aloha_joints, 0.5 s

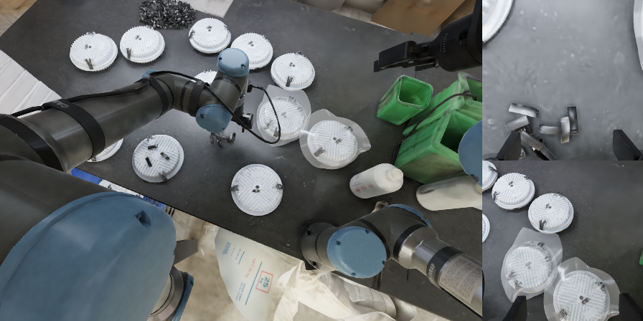R joints -74 -54 -112 -78 84 16, 370 -367 424, 48 0 -88, -2 -100 -1, 88. L joints -113 -108 -110 -54 91 -2, 440 -27 67, 0 0 -100, -36 -93 0, 87. Camera 74 -5 760, 32 -6 -95, -8 -100 4
[-1.980, -1.883, -1.917, -0.937, 1.588, -0.039, 1.00, -1.288, -0.938, -1.946, -1.364, 1.458, 0.273, 1.00]

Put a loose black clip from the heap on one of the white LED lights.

[-1.980, -1.902, -1.930, -0.904, 1.587, -0.039, 0.32, -1.288, -0.938, -1.946, -1.364, 1.458, 0.273, 1.00]
